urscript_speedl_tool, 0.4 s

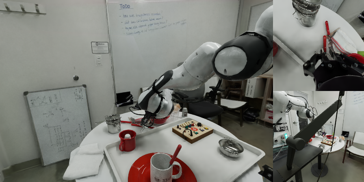R 23 445 820, -42 83 37, 36 -23 91, 26. Camera 480, -1 26 97, 100 4 0

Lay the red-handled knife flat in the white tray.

speedl(in_tool([-0.007, -0.004, 0.012, 0.00, 0.00, 0.00]), a=5)
rq_move(174)
